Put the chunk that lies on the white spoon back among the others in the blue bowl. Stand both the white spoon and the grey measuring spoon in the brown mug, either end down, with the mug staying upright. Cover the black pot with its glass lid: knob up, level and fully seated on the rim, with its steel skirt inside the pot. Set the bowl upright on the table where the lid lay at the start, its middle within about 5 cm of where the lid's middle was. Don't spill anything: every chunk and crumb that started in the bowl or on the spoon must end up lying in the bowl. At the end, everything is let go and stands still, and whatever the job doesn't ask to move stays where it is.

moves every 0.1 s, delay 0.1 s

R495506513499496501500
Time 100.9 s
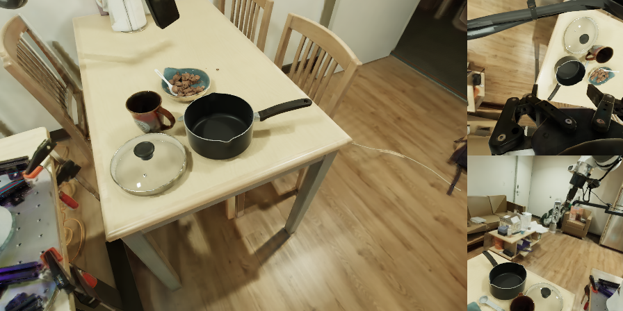C552 R478527316513597521432493573088e352463275

R490512526497492502500
R486517537496488503500
R488514533496489503500
R488515533496489503492
R488516534495488503492
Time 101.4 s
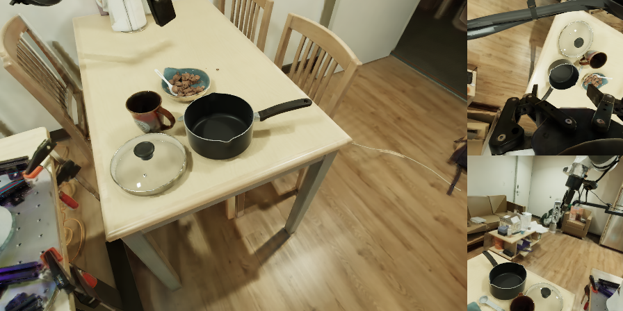C552 R474531325508598519426493566086e354462276

R486518537495487503494
R488515531496489503500
R488516532496488502500
R488517533496487502500
R487519538496486502500
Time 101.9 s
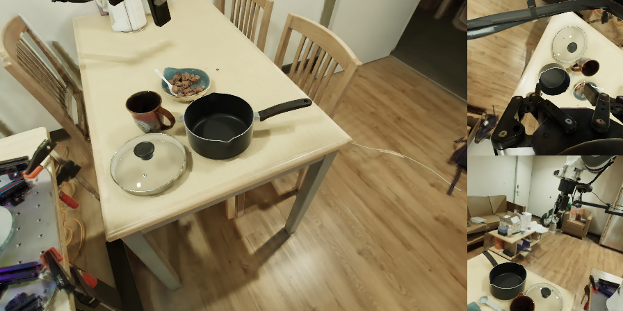C552 R469537337503599514418494557079e358461278

R490515531497489502500
R491517533497489502492
R491518535497488502492
R491519540497486501495
R494515535498489501500
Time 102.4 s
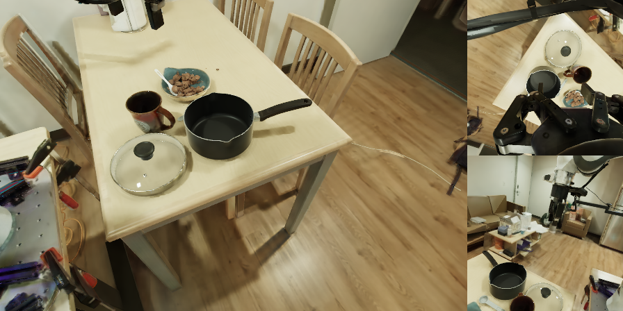C552 R464544349498600508411495545071e363460282

R494516536497489501500
R493516538497488501500
R492518542497487501500
R495514536498489501500
R495515537497489501493
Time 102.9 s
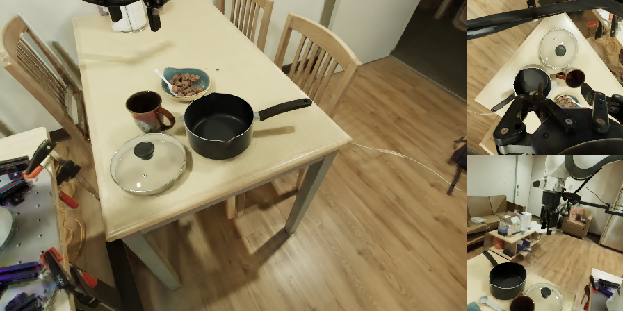C552 R458552361496600501406496533071e368459288

R496516539497488501493
R494519543496487501495
R496515537497489501500
R496517538497488500500
R496518538497488500500
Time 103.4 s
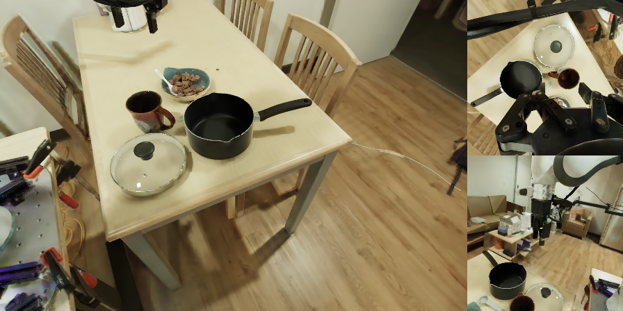C552 R453558374495600495402496521064e374458296

R495520542496487500500
R497516535497489500500
R498518536496488499492
R498519537496487499492
R497521541495486498495
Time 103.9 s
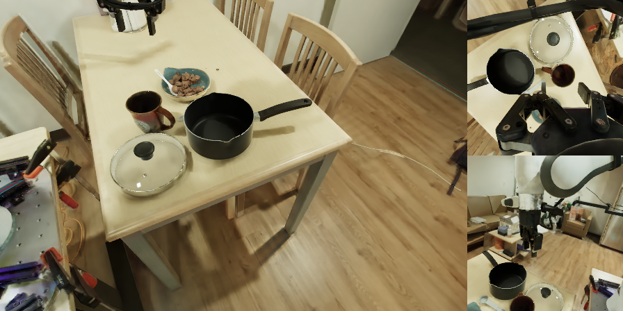C552 R448566386494599490401495509059e379459305

R499517535496488498500
R499519536495488498500
R499520537495488498500
R497522541495487498500
R498518535496489498500
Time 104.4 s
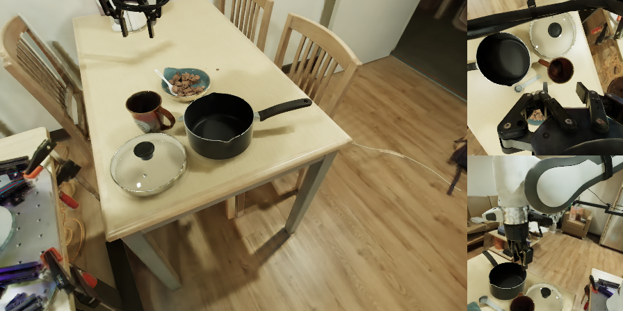C552 R444573397497599483400496495056e384462316

R498520537496489498493
R498521538496489498493
R497523542495488498495
R498519536496490498500
R497521537496489498500
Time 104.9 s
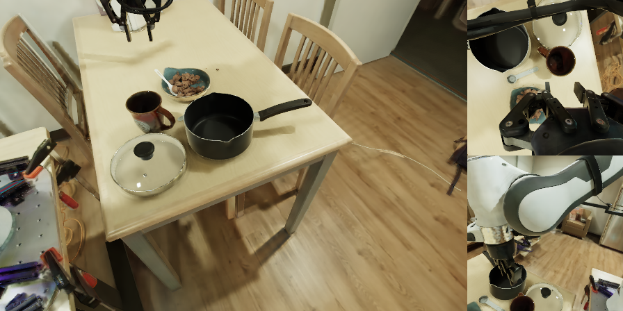C552 R440582410500598478402497483049e388466327

R497521537495489497500
R495523540495488497500
R496518534495490498500
R495520535495490498493
R496520536494490497492
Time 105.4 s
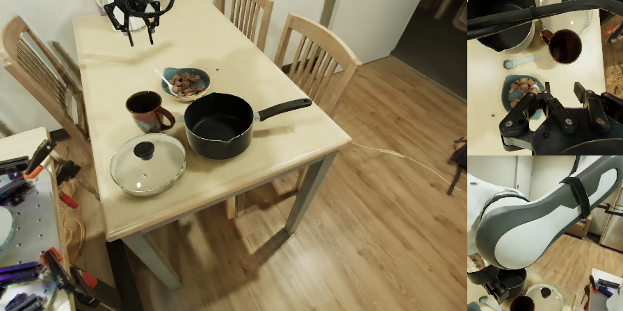C552 R436590422506596474405498470048e391473338

R495522539494489497495
R496518533495491498500
R495520534495490498500
R496521535494489497500
R495523539494488497500
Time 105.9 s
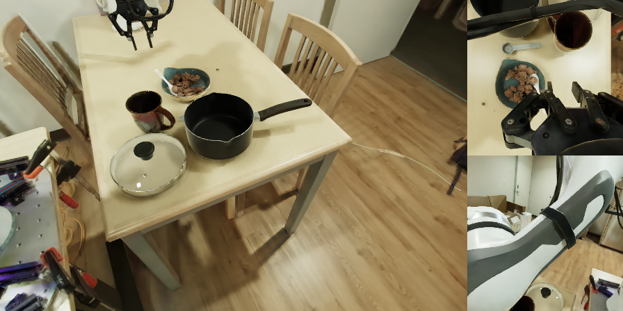C552 R432599433511595471408499460041e392482349

R496518533495490497500
R495520534495490497493
R496521535494489497493
R495523539494488497495
R496519534495490497500
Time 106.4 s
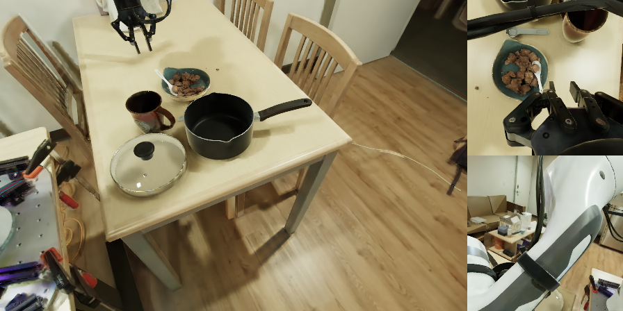C552 R428607444518593468414500449034e391493359

R496522535495490497500
R496522536495490497500
R497522537495489496500
R497520534496490497500
R500520528496492497495
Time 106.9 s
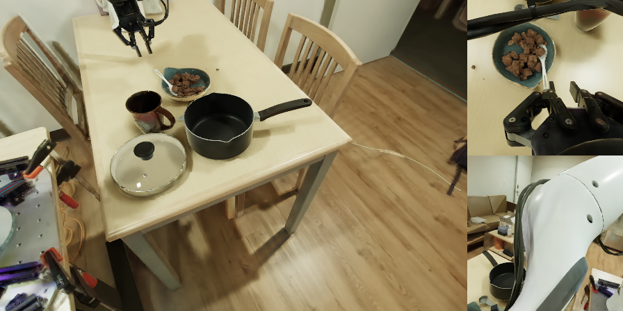C552 R424616455525591466420499440034e388506368

R504518521497494497495
R508515516498495497500
R509512512498495497500
R508509510498496498500
R507506509498496498500
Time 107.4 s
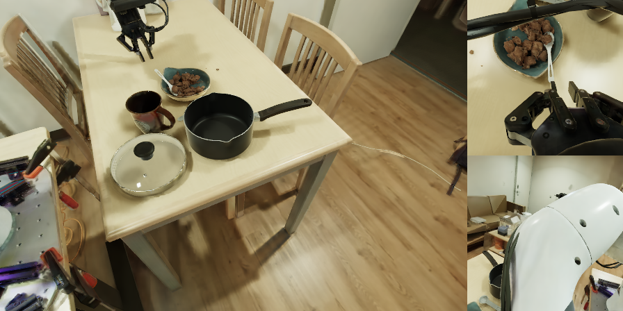C552 R422625460528590466424500435029e387517372

R506505508498496498500
R506504507498496498500
R505505507498496497500
R506502506498497497500
R506500505498497498500
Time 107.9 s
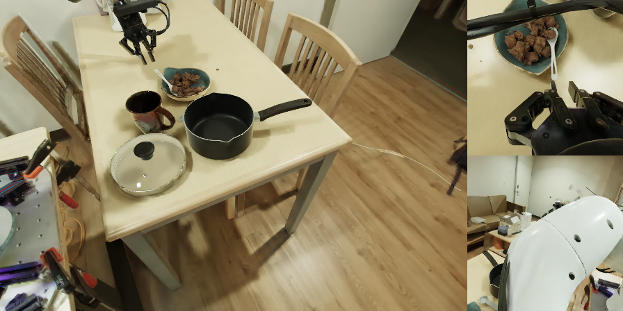C552 R423628462529589466425500433029e386522374

R506497504498498498500
R506495503498498498500
R506495503498498498500
R505495502499498498500
R504496502
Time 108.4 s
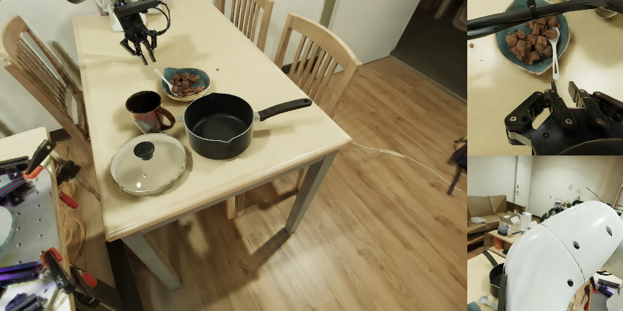C552 R423628462530589466426500433029e386524374

R502498501
hold
hold
hold
hold
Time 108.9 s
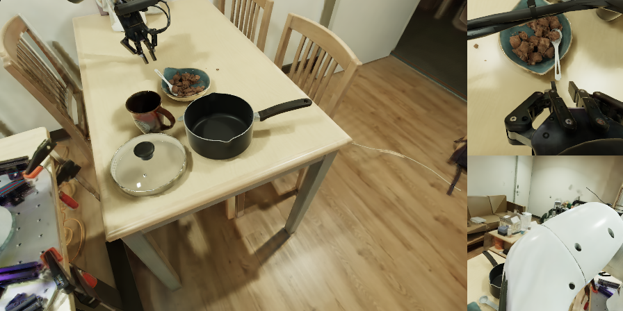C552 R424628463532588466427500432029e386525374

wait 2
R504506496
R508511494
R509514492
R509516492
R507516494
R506515496
R504513496
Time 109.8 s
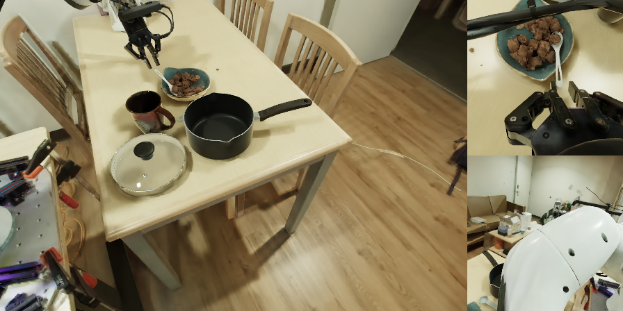C552 R427632460533587464427500432029e386526374

R503510498
R503510498
R503510498
R503509498
R502508498
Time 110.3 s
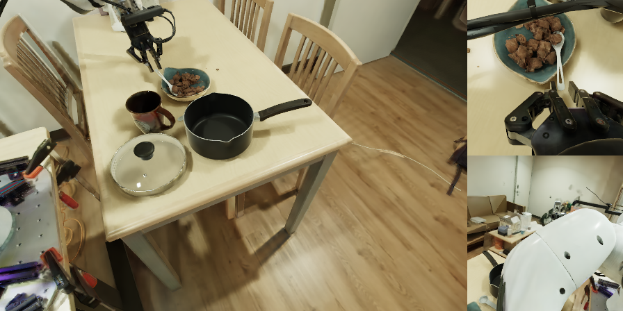C552 R428634459533587464427499432029e387526374

R501507499
R501506500
R500505500
R501504500
R501504501
R501504501
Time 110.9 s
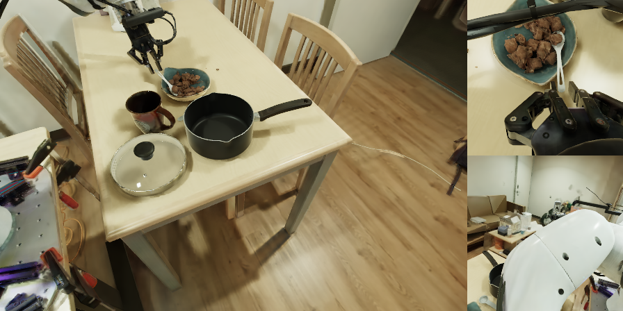C552 R428635459533587464427499432029e387526374

R500503499
hold
R498498498
R498496499
R498495499
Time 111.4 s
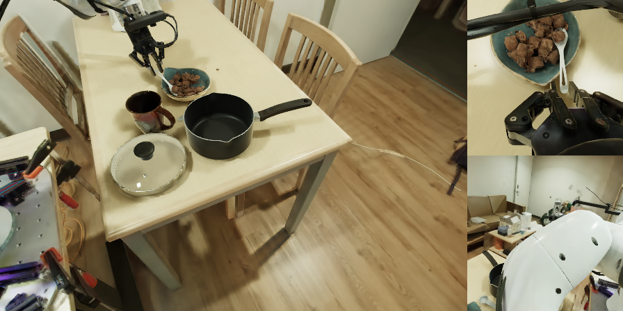C552 R429638459532588466427500431029e388526374

R498495499
R498498499
R498500499
R498501500
hold
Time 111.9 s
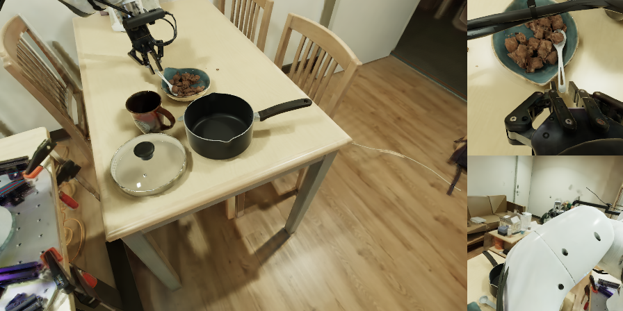C552 R428636459532588466427500432029e388525374

hold
hold
R501501500499501500471
R501501500499501500471
R501501501499500500474
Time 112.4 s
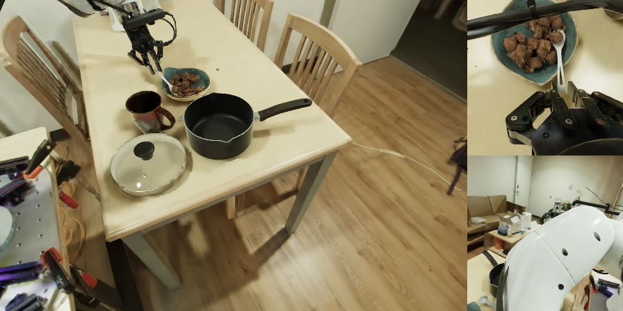C552 R428636459532588466427500432021e388525374

R500501501499500500483
R500501501499500500488
R500501501499500500488
R500501501499500500488
hold
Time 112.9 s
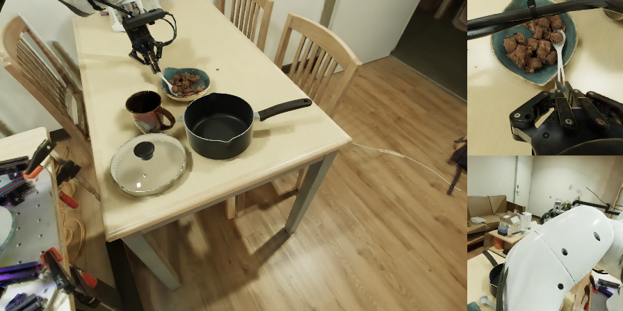C552 R428636458532588466427500432012e388525374

R500502501
hold
hold
hold
hold
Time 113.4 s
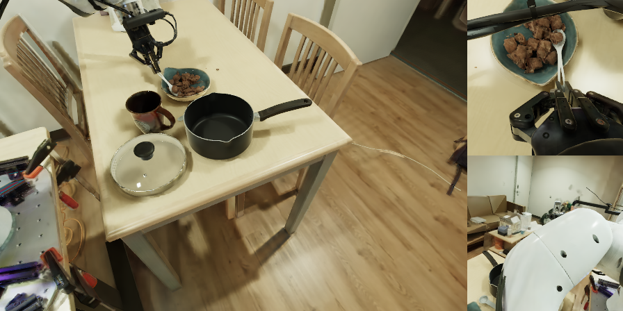C552 R429636459532588465426500433012e388526374

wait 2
R500491500506499506490
R501481499512499511490
R502471498518500517490
R502463491521501521490
R501458483521501522490
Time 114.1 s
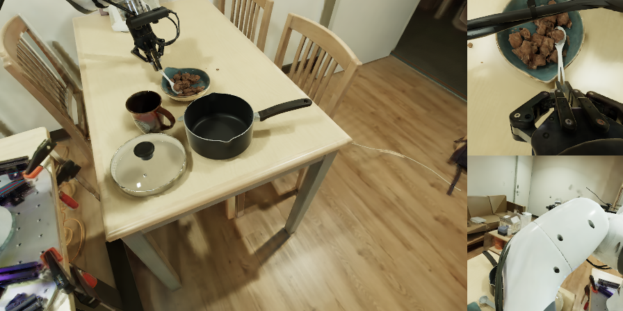C552 R430634462525593475427501431012e392520371

R499457478521501522490
R497460474519500520490
R495464473518500518490
R495469473517500516490
R496473475516501514490
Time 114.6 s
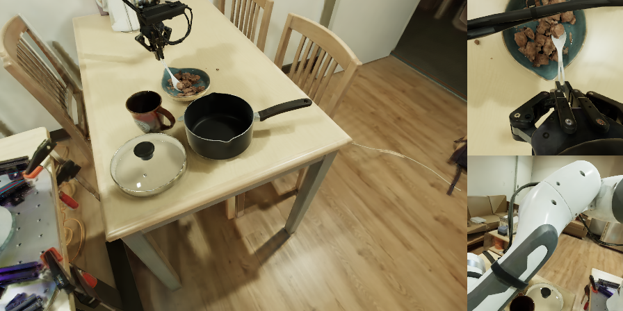C552 R434622461501600498427499432012e405502359

R497475476515501513490
R499476476514501513490
R500477477514501512490
R502478477515501512490
R503479477515501512490
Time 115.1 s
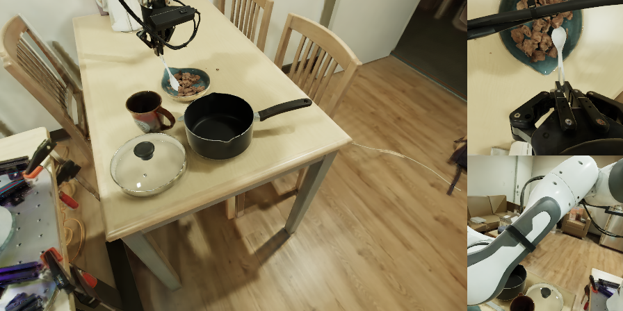C552 R435615457483597515427498432012e413494348

R504480477514501511490
R503474478512501509490
R502468480511501507490
R499454484508501504490
R496443486505501502490
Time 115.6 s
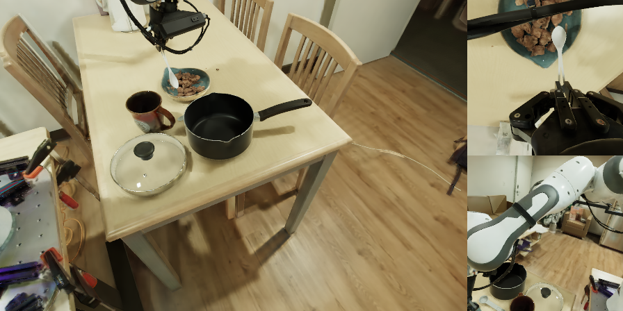C552 R438608453469590530427498431012e420490337

R494454485
R492469484
R492486482
R492497482
R494500483
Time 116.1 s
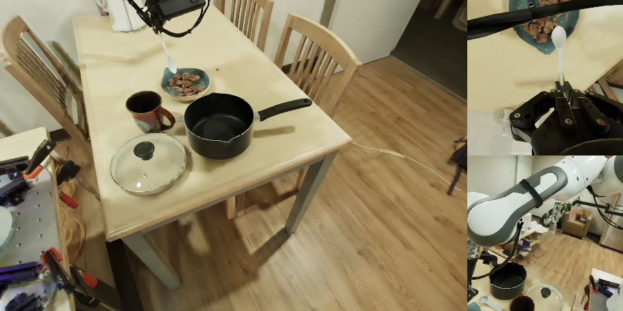C552 R439595454468588534427501431012e418484332

R495499484
R497498486
R497497489
R498498494
R498499498
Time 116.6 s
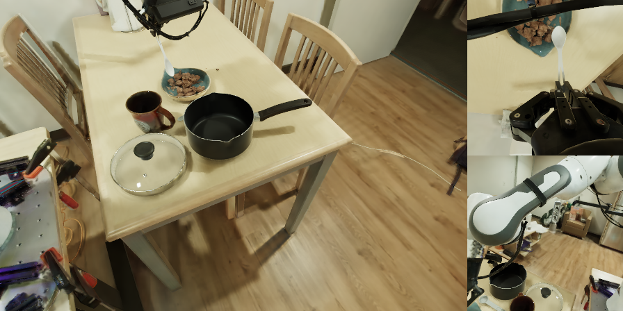C552 R437595450468589533427499432012e417482331

hold
R501502503
R502502504
R502502504
R502502504
R502502504
R502502504
R501502504
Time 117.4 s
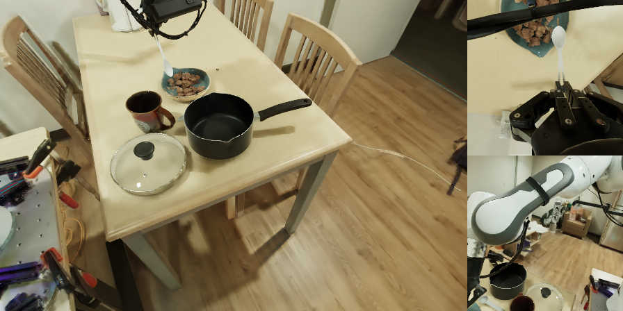C552 R437594449468589533427499432012e416481330

R501502503
R501502503
R501502503
R501501503
R501500502
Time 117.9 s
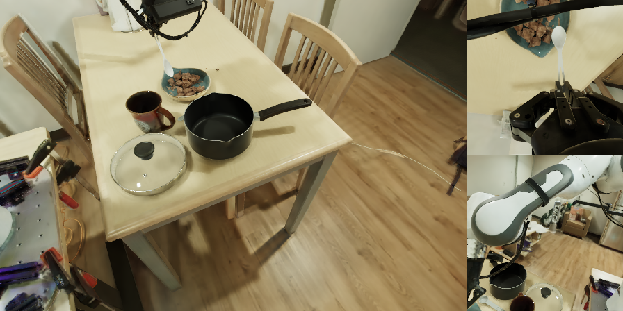C552 R437595449468589533427499432012e416482330

hold
hold
hold
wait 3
R495488479499495499490
R490475459499489499490
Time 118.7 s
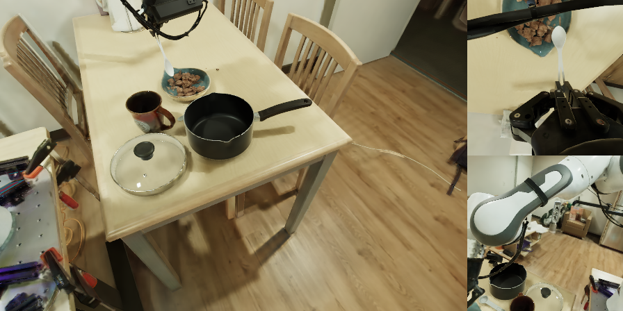C552 R437595450468589534427500432012e416481330

R486469446498486499490
R484466437497486499490
R483468435497487498490
R483477446497490499490
R482482446496490499490
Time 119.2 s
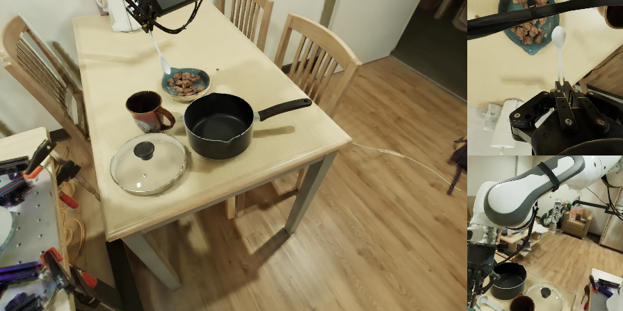C552 R436586438464588530438501421012e411474323

R481485444496489499490
R480485440497488499490
R484488450497491498490
R485489448497491498490
R483491445497490498490
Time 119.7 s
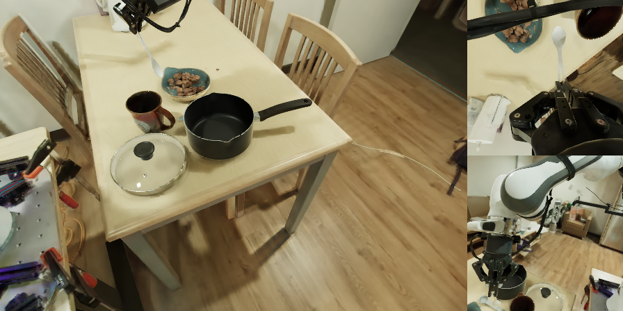C552 R432581424461589524449501414012e401467317

R482493445497489498490
R483500442496489498490
R483506441496489497490
R484519447497491498490
R486529454497493498490
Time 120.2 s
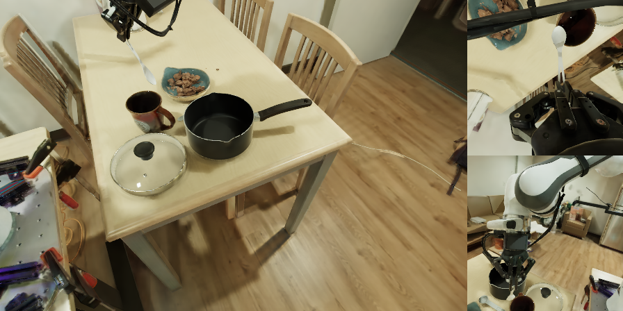C552 R428580409459590518462501407012e391463313

R490540465497496499490
R494547475498498499490
R497538483
R499540488
R500540491
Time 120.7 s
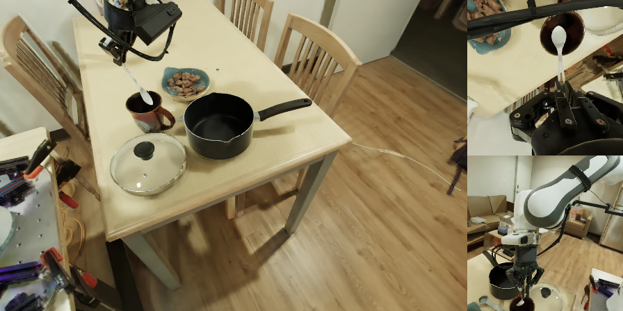C552 R425592401459590515467501406012e392463313

R500540492
R499531493
R499527494
R499523494
R500522494
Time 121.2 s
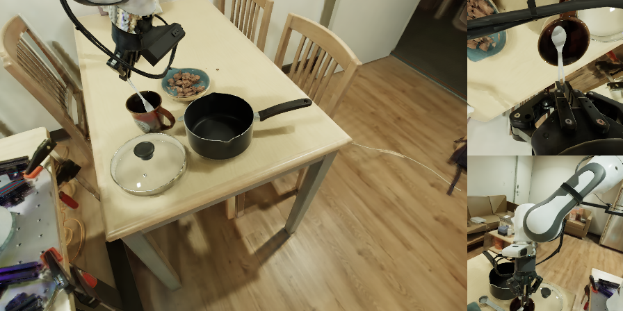C552 R425602400458590515467501406012e400466314

R499520494
R499519494
R499517494
R499516494497500498490
R499515494497500498490
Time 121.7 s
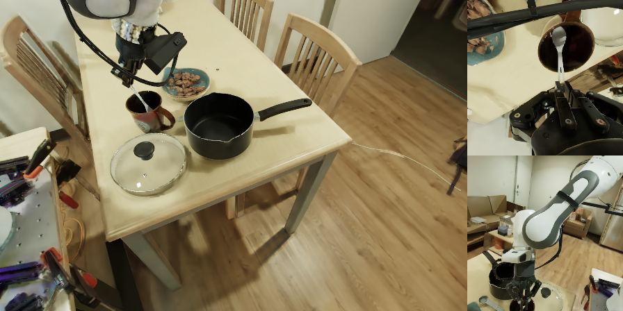C552 R425607400458590515468501405012e405468316

R498514494497501498490
R498511494497501499490
R499508494497502499490
R499506493497502499490
R500504494497502498490
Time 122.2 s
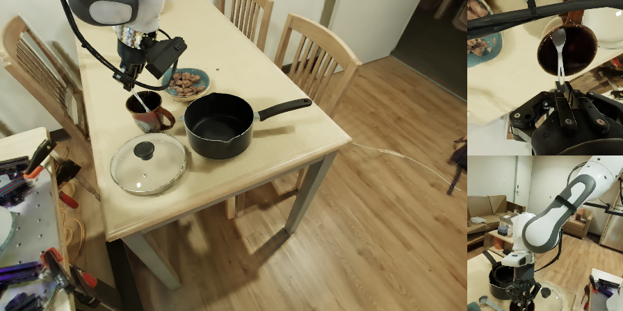C552 R425610400458590515469501405012e407470316

R499504494497501498490
R499504494497501498490
R498504495
R498503496
R499501497
